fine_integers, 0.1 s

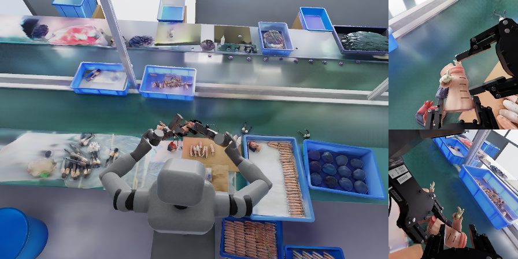R 540 -7 137, 56 75 -34, 81 -43 40, 40. L 532 30 83, 55 -61 -58, -74 -67 0, 52. Camera -167 -36 1328, 49 0 -87, 5 -100 2
54048,-714,13678,-18379,-14964,-16085,3988,53241,3031,8256,22866,-10140,11825,5156

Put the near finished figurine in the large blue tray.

55120,584,12871,-18143,-14848,-16004,3940,53259,3045,8313,22857,-10151,11846,1108
